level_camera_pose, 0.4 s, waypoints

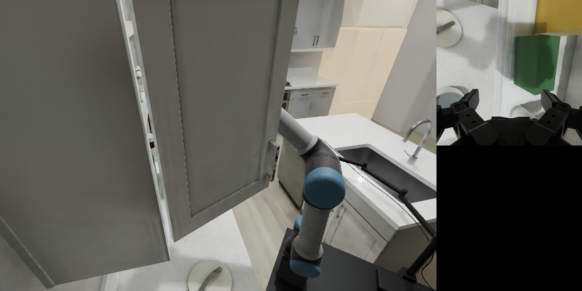R -150 407 646, -48 87 -15, -83 -50 -26, 85. Camera 1070, 0 53 85, 100 0 0
R463602412452587485417450474085

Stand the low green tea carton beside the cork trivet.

R441613395454588486416452474085
